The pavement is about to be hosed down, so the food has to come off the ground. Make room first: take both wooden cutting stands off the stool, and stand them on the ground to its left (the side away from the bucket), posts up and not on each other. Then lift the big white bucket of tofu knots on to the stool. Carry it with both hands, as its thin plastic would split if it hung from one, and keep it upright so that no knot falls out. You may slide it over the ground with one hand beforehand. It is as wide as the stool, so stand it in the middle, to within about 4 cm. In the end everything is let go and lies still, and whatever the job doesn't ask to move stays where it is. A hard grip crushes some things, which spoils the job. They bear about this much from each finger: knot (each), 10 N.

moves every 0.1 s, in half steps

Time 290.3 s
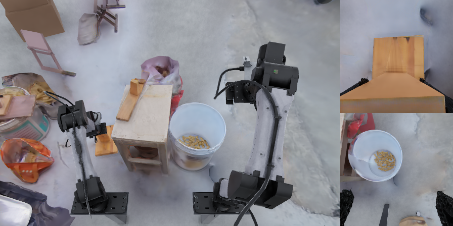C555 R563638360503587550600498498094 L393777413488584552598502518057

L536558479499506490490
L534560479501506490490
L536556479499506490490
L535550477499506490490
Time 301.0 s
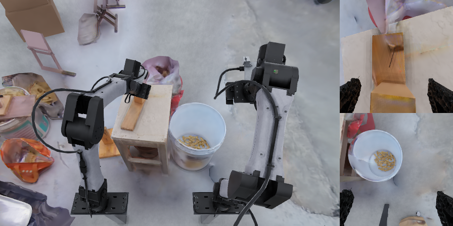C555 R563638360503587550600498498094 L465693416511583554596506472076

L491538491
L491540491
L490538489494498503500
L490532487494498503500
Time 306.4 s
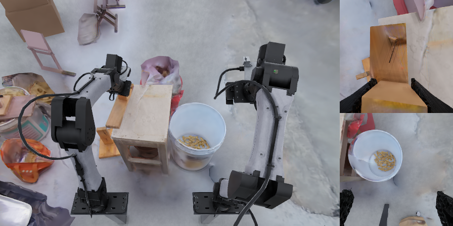C555 R563638360503587550600498498094 L445688412502587549599506485040

L439456482512490498490
L435460480512490498490
L420468476508486499490
L433470481508488501490
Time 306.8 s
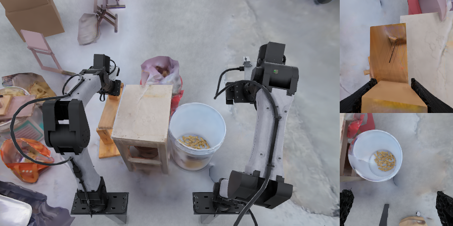C555 R563638360503587550600498498094 L434686411499587550600505493040

L433470481508488501490
L432472475508490501490
L422472472508486501490
L432470477508488503490
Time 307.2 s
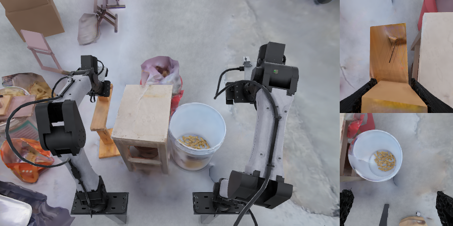C555 R563638360503587550600498498094 L422685409495587549600505502040

L433470479508488503490
L432474477508490503490
L422474474508488503490
L434474476508490503490
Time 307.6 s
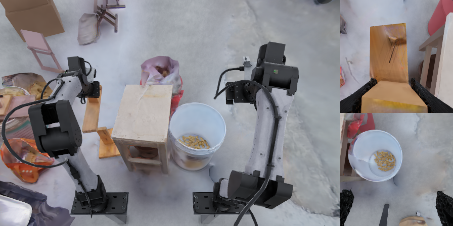C555 R563638360503587550600498498094 L410686407490587549599505510040

L434474476508488503490
L437474478508488503490
L426476477508488503490
L439476480508490503490
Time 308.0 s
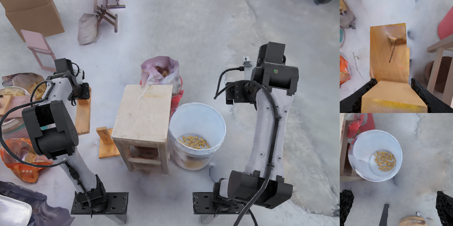C555 R563638360503587550600498498094 L398686404486587548598506519040

L435480482508490503490
L433486485508490503490
L423490484508486503490
L436490488508488503490
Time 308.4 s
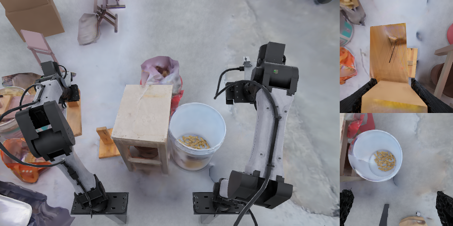C555 R563638360503587550600498498094 L387685400482586547596505527040

L438510492506490503490
L443530495506490503490
L435548495504490503490
L448546491502492502490
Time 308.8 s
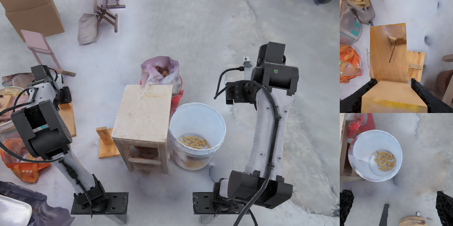C555 R563638360503587550600498498094 L377688399478585547594506534040

L460562487502492502490
L470572490502494502490
L468586490502494502490
L471570492502494502490
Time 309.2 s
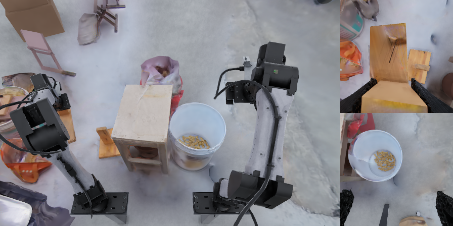C555 R563638360503587550600498498094 L372699397476586545592505538040

L471568492504494501490
L473568494504494503490
L471580494507492505490
L479570491503494504490
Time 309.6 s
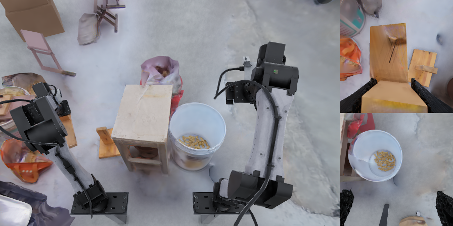C555 R563638360503587550600498498094 L369710396475586545591505541040

L478572489503492504490
L475570491504492503490
L470582490505490505490
L478570485503492504490
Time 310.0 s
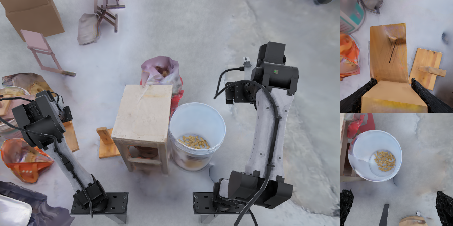C555 R563638360503587550600498498094 L366722395474586545590505543040

L482572484502492502490
L482572488504492503490
L479582491505492505490
L484570484503494504490
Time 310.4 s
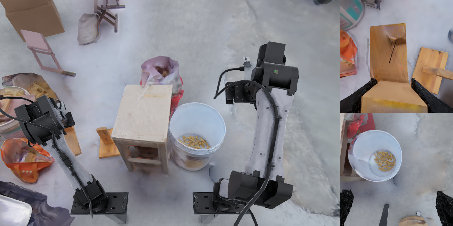C555 R563638360503587550600498498094 L364733395473585545590505544040

L487572481502494502490
L486572486503494504490
L487584490504494503490
L492570487503496504490
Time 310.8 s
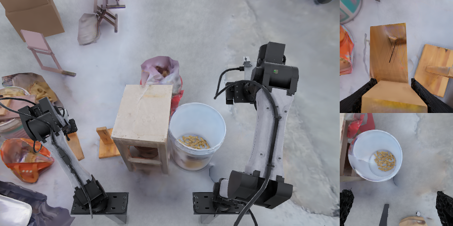C555 R563638360503587550600498498094 L364746393473586543589505545040

L490566489503496504490
L485562496505496505490
L484574498507496505490
L486560498505496505490
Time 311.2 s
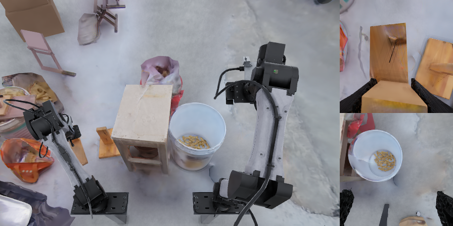C555 R563638360503587550600498498094 L364759391474587542589504546040

L484558500505496505490
L481556509507498507490
L478566513509498509490
L484554504507498507490
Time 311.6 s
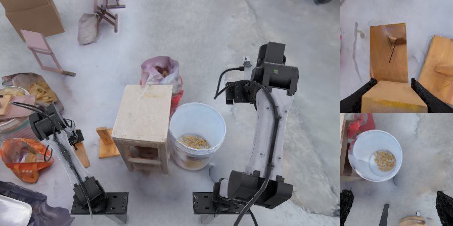C555 R563638360503587550600498498094 L364770392473586543589504546040

L490558497505498505490
L486562500505498505490
L480572505505498507490
L486556500505498505490
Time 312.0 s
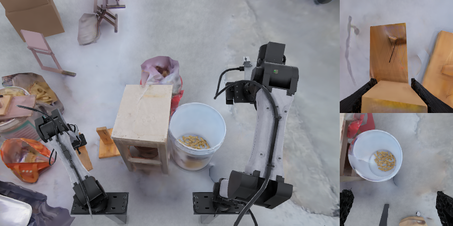C555 R563638360503587550600498498094 L363782392473586544588505547040

L491560495
L490564497
L486576502503498506490
L491558495
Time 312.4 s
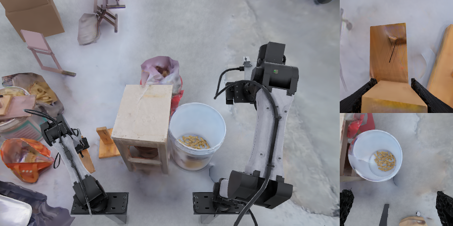C555 R563638360503587550600498498094 L363794392472585544588505547040

L495556491
L493550493
L490548499503498506490
L493540495
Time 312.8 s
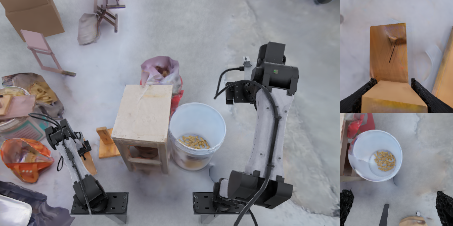C555 R563638360503587550600498498094 L363802392472585544588505547040

L495534493
L495528495
L493524495
L495522495
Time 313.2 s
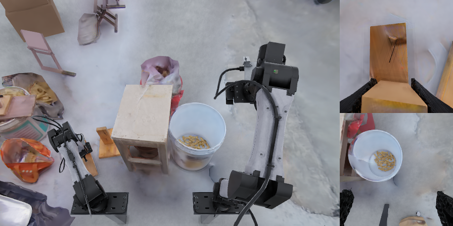C555 R563638360503587550600498498094 L363807392472585545588505547040

L497516492
L497516490
L497518492
L497520492
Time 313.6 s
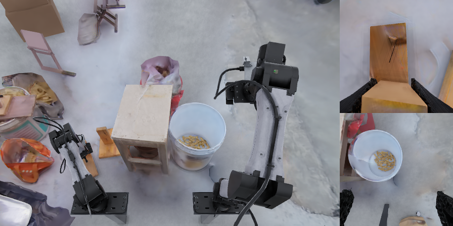C555 R563638360503587550600498498094 L363809393471585545588505547040

L497518490
L500514488
L498508488
L499506490
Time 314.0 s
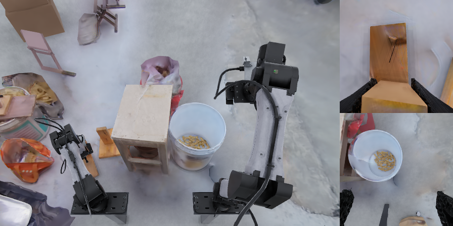C555 R563638360503587550600498498094 L363810392471585545588505547040

L499506490
L499506490
L499506490
L499506490
L499504490
L499504490
L499506490
L499504492
L501504492
L501504492
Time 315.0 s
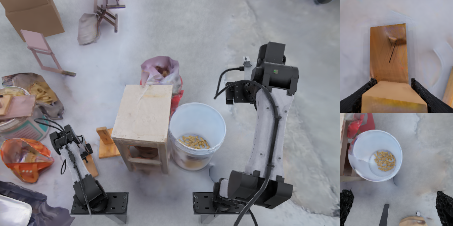C555 R563638360503587550600498498094 L362810392470584545588506548040

L503504494
L505504495
L505504495
L505504495
L505504495
L505504495
L505504495
L505502495
L505502495
L505502495
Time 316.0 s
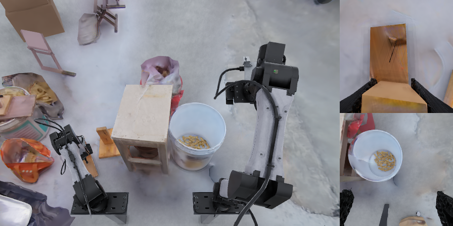C555 R563638360503587550600498498094 L362810392470584545588506547040

L504502497
L504502497
L504502497497500496537
L504502497497500496537
L504502497497500496532
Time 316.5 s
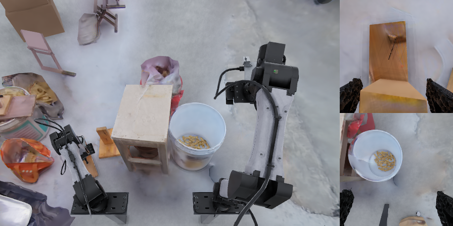C555 R563638360503587550600498498094 L362811391470585544588506547074

hold
L499496504
L497496506
L497494506
